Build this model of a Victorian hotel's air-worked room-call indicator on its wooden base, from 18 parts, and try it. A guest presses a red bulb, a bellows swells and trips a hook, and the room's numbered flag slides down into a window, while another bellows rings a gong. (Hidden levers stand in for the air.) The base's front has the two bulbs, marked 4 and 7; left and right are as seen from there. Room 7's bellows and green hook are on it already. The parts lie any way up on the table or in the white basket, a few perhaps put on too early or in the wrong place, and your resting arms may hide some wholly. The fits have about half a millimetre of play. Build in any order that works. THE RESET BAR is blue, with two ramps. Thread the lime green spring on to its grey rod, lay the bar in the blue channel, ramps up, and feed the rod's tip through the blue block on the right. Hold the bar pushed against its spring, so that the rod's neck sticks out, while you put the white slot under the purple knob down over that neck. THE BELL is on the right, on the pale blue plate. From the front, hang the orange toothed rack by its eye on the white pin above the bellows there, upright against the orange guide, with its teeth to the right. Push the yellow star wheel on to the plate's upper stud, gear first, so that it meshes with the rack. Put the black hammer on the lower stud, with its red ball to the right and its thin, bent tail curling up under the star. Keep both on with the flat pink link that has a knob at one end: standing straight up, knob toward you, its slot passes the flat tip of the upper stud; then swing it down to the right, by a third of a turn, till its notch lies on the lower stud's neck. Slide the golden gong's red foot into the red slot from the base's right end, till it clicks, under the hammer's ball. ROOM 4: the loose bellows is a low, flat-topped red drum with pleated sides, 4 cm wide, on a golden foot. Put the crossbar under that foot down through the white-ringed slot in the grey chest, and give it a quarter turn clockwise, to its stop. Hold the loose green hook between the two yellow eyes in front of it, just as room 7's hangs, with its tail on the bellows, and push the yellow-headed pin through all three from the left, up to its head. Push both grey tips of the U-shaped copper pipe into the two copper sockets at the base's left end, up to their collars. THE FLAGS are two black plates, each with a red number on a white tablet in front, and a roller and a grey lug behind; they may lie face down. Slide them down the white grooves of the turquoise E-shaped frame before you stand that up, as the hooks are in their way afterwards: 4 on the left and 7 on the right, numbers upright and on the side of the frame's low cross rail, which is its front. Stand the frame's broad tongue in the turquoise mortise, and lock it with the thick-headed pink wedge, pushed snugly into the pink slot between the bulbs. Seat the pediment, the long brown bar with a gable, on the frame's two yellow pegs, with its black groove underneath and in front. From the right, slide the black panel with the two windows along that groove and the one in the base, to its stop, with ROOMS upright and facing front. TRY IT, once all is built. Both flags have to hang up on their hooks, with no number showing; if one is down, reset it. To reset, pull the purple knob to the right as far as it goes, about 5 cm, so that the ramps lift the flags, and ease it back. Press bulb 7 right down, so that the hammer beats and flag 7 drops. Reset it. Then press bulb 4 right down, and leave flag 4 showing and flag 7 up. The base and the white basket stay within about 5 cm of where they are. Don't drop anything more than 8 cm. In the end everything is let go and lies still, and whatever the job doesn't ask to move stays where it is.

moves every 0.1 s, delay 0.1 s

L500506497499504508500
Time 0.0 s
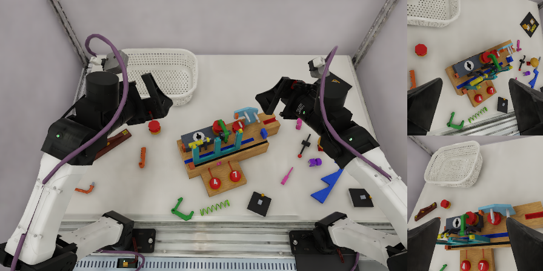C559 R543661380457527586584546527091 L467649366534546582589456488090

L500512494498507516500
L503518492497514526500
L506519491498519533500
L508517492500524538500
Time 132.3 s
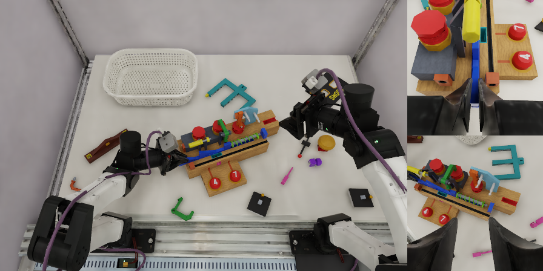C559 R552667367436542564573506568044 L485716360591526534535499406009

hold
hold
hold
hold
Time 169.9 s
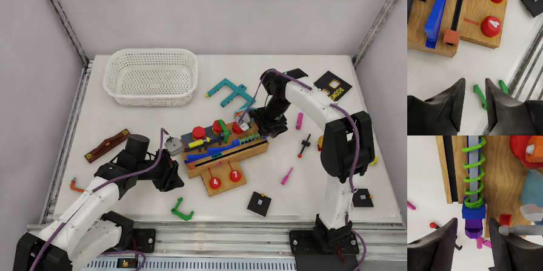C559 R553719385477597491464501593044 L481718338573565523554466423030

R529465509499501502500 L477504466481468533505
R533457510501514507500 L473498474492465533508
R534453508502525511500 L471493483502464533505
R532452495502535516500 L485496496511471525500
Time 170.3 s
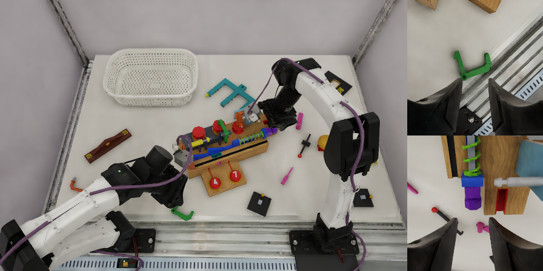C559 R561711388473596493473500596044 L478719325545586523575477438039

R529445486503542519500 L500500506516479517500
R526438478505545522500 L502514517514484510500
R525440474504546524500 L501523522511486507500
R526445475502546526500 L498523521508488504500
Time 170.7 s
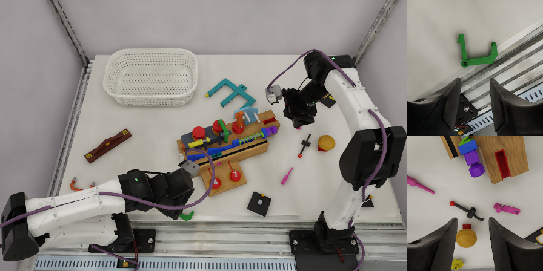C559 R571697383458590509514496599044 L477723323528590533583495445039

R527448477501546528500 L496521517507491503500
R526451480502542526500 L499510514506493501500
R524451482504537524500 L501503513506495499500
R519457486506528519500 L502498512506495499500
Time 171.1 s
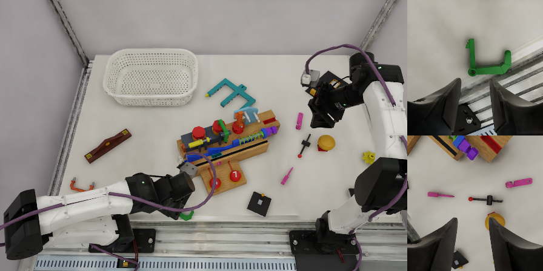C559 R581684376449580531555503583044 L476728325524590536585498448039

R517464488506522515500 L502498511505496500500
R509477492505513510500 L501498510505496500500
R504485495503507507500 L501499510505496500500
R500490497503503505500 L501499508504496500500
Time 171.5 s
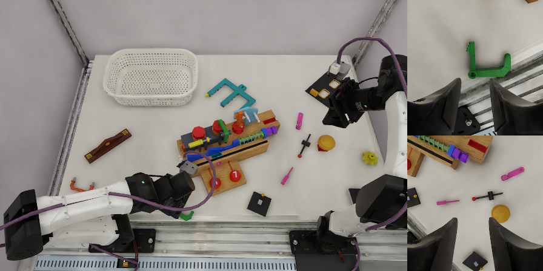C559 R585677374447573543568507573044 L476728326524589538586498449039

R501492498503502503500 L500500506503497501500
R502492498503502502500 L500500503
R502493498503502502500
R502493498503502501500
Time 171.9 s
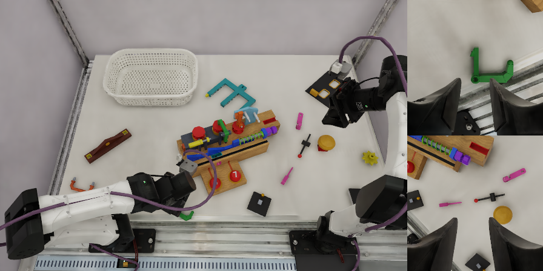C559 R585677374446572544569508572044 L476728328522589541588501452039

R501494498
R500495499
hold
hold
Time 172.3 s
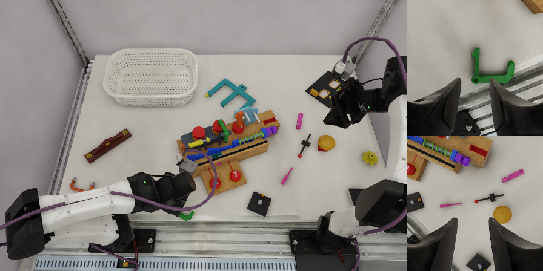C559 R585675373446571546570507571044 L476728328522588541588501452039

R501501502
R501501502
R501501502
R501501502
R501501501
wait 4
L505506504501501497500
L510513508502501496500
L510519508502501496500
L505526506
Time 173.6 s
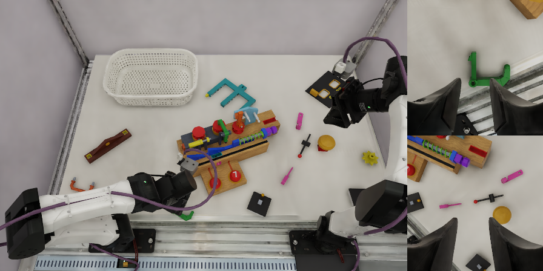C559 R585675373446571546570507571044 L479729329525587543588498452039

L499527503500501501500
L498525502
L498519501
L497513501
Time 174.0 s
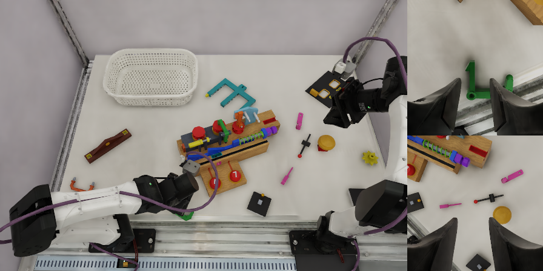C559 R585675373446571546570507571044 L479735330524587543588499452039

L497509501
L496508500
L495508498
L494509498
